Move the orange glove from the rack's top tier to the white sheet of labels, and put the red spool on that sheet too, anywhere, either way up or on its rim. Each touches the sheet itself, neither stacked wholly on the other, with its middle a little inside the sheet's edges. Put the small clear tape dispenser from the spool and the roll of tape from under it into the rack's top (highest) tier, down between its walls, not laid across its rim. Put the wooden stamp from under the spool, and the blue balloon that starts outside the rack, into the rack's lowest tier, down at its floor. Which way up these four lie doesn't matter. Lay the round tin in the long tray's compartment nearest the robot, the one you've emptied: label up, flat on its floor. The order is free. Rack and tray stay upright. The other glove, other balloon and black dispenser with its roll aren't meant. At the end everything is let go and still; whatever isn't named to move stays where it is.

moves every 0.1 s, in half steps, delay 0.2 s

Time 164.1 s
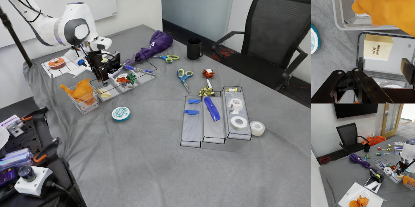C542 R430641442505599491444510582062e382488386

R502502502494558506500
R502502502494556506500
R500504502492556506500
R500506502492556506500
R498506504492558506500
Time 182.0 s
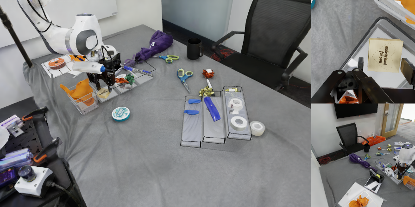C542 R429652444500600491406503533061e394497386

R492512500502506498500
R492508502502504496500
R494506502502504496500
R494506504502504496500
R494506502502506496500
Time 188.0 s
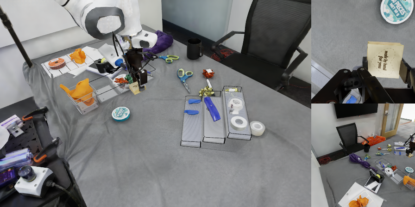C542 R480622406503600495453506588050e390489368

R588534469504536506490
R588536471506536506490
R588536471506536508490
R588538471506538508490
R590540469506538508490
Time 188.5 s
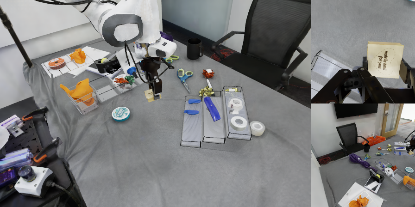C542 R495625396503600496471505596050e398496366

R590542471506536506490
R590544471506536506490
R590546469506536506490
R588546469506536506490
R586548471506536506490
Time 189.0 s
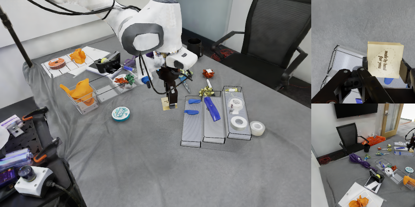C542 R510628387503600497492504600050e406505364

R580550475506534506490
R572548483506530506490
R560546489506526506490
R548542497506520506490
R534544505506514506490
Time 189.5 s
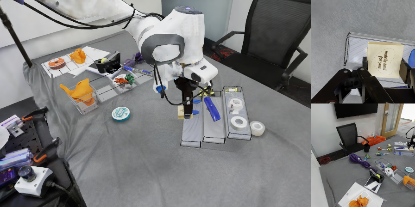C542 R521632379503600497508503600050e413515363

R522546510506512508490
R514546512504510508490
R510546512504508506490
R510544512504508506490
R508542512504508506490
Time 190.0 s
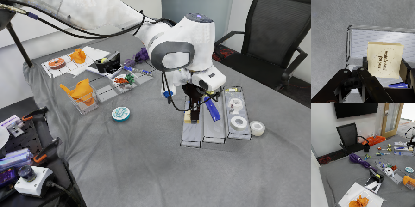C542 R527636377502600498514502599050e416522363

R508542510504508506490
R506538512504506506490
R504532514504506506490
R502528514504506506490
R500524514504506506490
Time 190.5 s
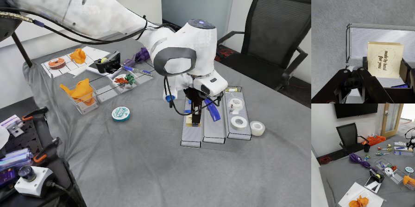C542 R528639376502600498515501599050e418525363

R498524514504506506490
R498524514504506506490
R500520514502504504490
R502514510
R502506506
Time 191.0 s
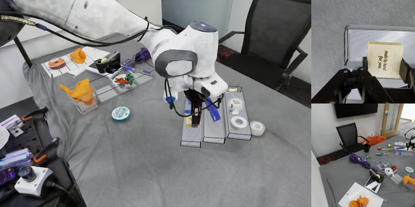C542 R528641377500600500517500598050e418527363

hold
R500496498
R500496496
R498498498
hold
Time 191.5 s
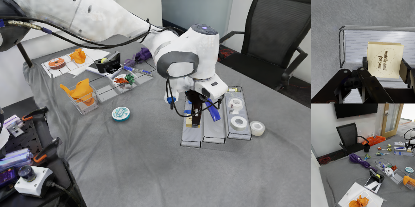C542 R528642378500600500518500598050e419529364

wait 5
R500512500
R502524498
R504534498
R506540498
R510530498
R514526500
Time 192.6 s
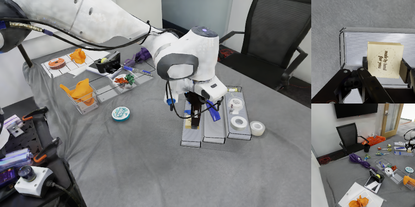C542 R527646378498600499518501598050e420530364

R518522500
R518522500
R518524500
R518526500
R518522500
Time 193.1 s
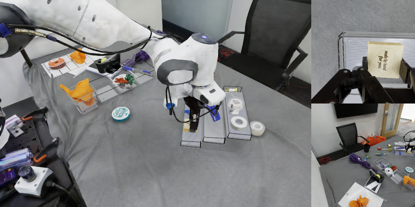C542 R526649378497600500518501598050e420533364

R516518500
R514514498
R514510498500500494517
R514508498500500494517
R514506500500500496517
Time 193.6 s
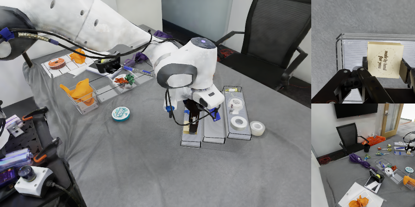C542 R526652378497600500518501598050e421534364

R514506500500498496511
R514506500
R514506500
R512506500
R510506500
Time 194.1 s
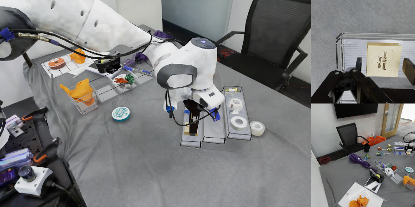C542 R527652378498600500518501598067e421534364

R506504498
R504502498
hold
hold
hold
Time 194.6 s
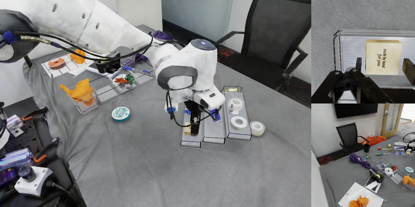C542 R528653378499600500518500598067e421536364

hold
hold
hold
R492484500
R488468500
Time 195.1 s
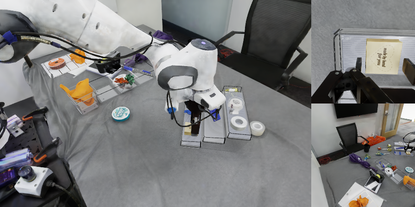C542 R528653378499600500518500598067e421535364

R482432500
R474398500
R448388507
R420392513
R390424522500498506521
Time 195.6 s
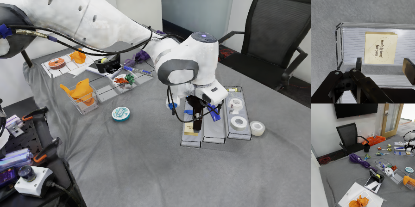C542 R530643378502600500517500599067e419530364

R372456532500498508521
R365480536502498506518
R363492538502498504508
R363494536
R365490536500500502500
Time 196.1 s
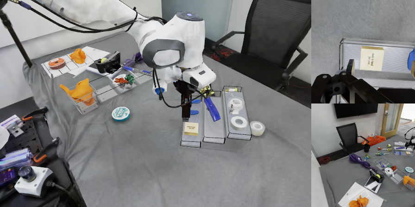C542 R516636383500600500512500599087e412514365

R367488536
R369486536500500502500
R371486534500500500500
R374488532500500500500
R374488532498500500500
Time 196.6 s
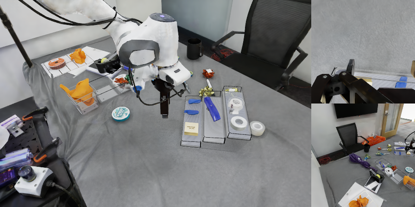C542 R498637391499600500508500600087e405504366

R374490530498500500500
R376490532498500500500
R376490530498500498500
R380492530498500498500
R382492528498500498500
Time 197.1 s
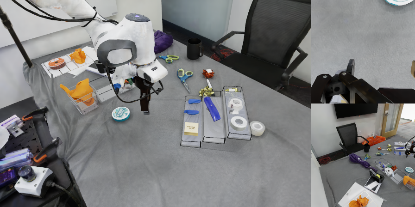C542 R480639398499600500505500600087e398496369

R388490526498500500500
R400490523498500498500
R414488517
R432486509
R442486507498502498500
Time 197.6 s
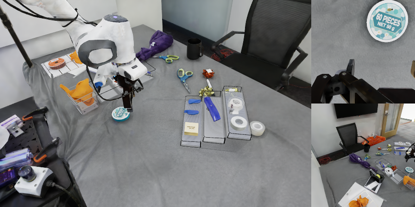C542 R465640404499600500502500600087e392491371

R448486505
R452488505
R454488505
R456488505
R458488505
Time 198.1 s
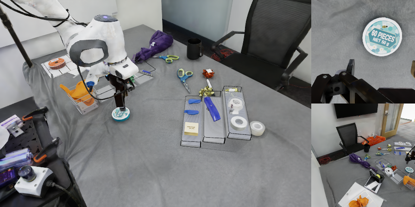C542 R459641405499600500501500600087e390489372

R460488505500502500500
R462488505
R468486504
R474486500
R476486498
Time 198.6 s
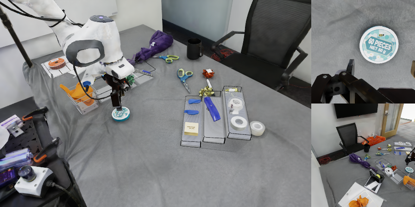C542 R455641406499600500500500600087e388489372

R478486498
R478486498
R478486498
R482486498
R488490498
R494494496
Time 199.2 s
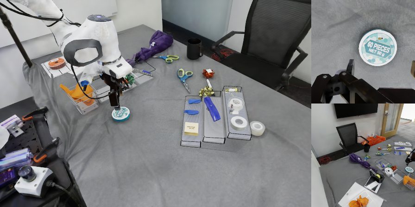C542 R453640407499600500500500600087e387488372

hold
hold
R504504500
R504504502
R504504504
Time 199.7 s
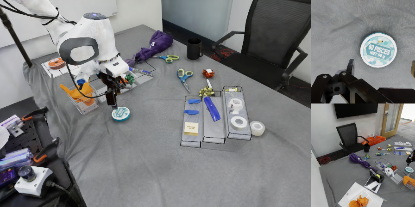C542 R452639406499600500502500600087e386487371

R502504504
R504504504
R504504502
R504504502
R504504502
R504522502
R506538504
R506554502
R510564502
R510550500
R510544502
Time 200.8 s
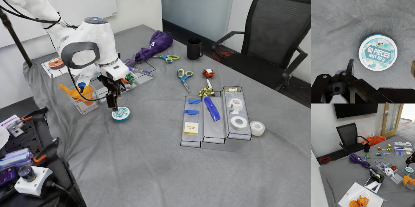C542 R452644406499600501501499600087e389489372

R510538502
R510528500
R510526500
R508524498
R508522498
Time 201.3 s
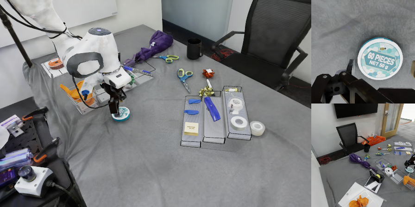C542 R452651407499600501501499600087e394494373

R506522498
R506522498
R506522498
R506518498
R504514496
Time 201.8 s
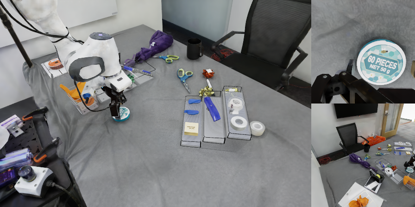C542 R452655407499600501501499600087e397496374

R504512496
R504508496
R506504496
R506502496
R506502496
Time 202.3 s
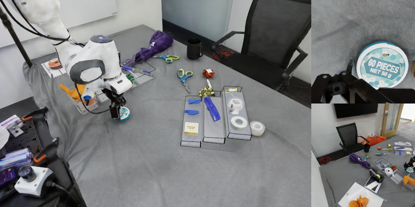C542 R452657407499600501501499600087e398497375

R504502496
hold
hold
hold
hold
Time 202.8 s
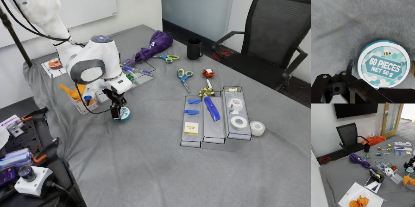C542 R452657406499600500501500600087e398497376

hold
R500500500500500500460
R500500500500500500460
R500500500500500500460
R500500500500500500460
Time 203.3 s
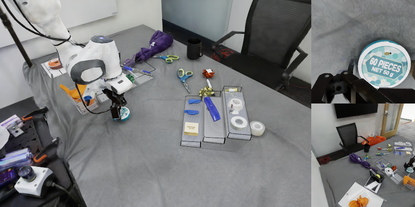C542 R452657406499600500501500600076e398497376

R500500500500500500460
R500500500500500500460
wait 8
R496476500
R492452498
R492408498
R488366498
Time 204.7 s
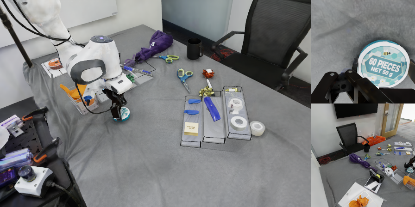C542 R453657406500600500501500600075e396496375

R474344508
R460338517
R441368535
R431400547
R425432557500496504490
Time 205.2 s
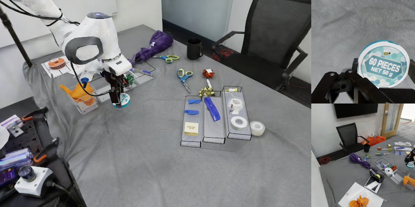C542 R455637410501600500503500600075e386487373

R425454565
R427464569
R429466573
R431464573500500504490
R433462571
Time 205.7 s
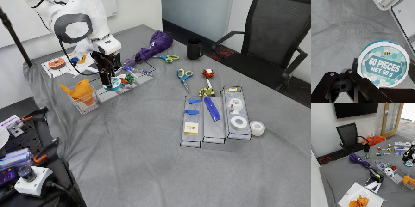C542 R445626425501600500500500600075e375481375

R435472573
R437480575
R441488573
R451514559
R465536543
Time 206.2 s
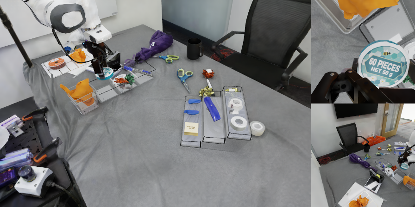C542 R435624439502600501500499600075e372481378

R476550532
R486554526
R494544522
R500536514
R502528510
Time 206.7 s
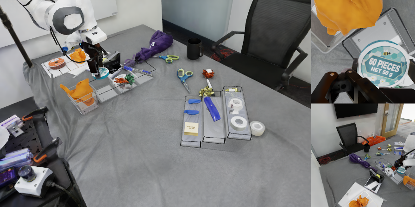C542 R429631447500600500500500600075e375483382

R504524506
R502520506
R502520506
R500518506
R500518504
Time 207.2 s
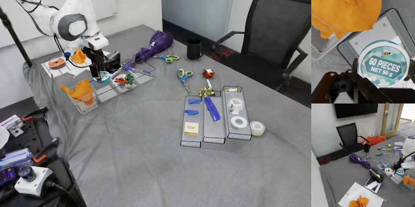C542 R429635447500600500501500600075e379486384

R500512504
R502506504
R502500504
R502498504
R502498504
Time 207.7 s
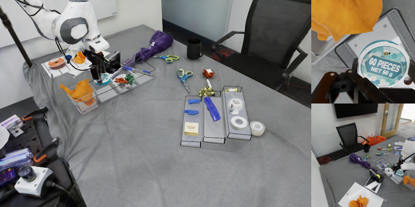C542 R429638448500600500501500600075e381488386

hold
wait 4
R500516500
R500532502
R500544504
R502552506
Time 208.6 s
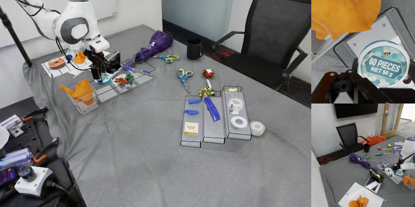C542 R429639448500600500500500600075e382489387

R502552506
R504548504
R504546504
R504540504
R502530504
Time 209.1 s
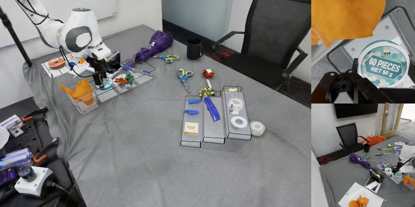C542 R429648448500600500500500600075e386493390

R502524504
R502520502
R502520502
R500520502
R498520500
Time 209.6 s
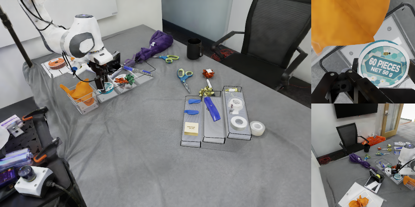C542 R429653448500600500500500600075e389496392

R496518498
R496512498
R498508498
hold
hold
